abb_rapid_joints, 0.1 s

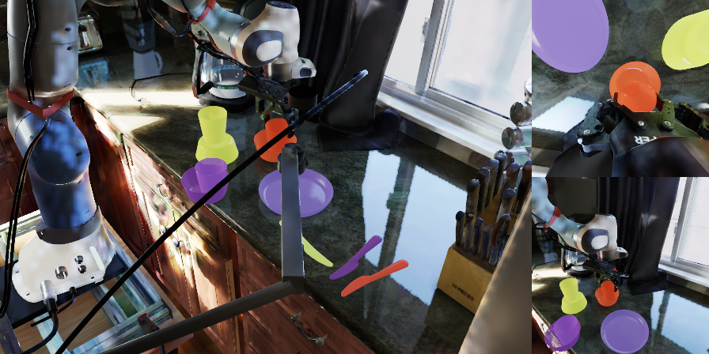R joints -3 13 1 -122 -1 135 -17, 569 -18 69, -1 0 -100, -25 97 0, 77. Camera -147 -859 746, 50 62 -60, 78 -62 0
MoveAbsJ [-3.2,12.8,1.3,-121.9,-0.6,135.5,-16.8], vmax, fine, tool0;
g_MoveTo 77.1;

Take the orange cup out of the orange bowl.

MoveAbsJ [-3.3,12.0,1.3,-122.8,-0.3,135.8,-17.1], vmax, fine, tool0;
g_MoveTo 37.0;
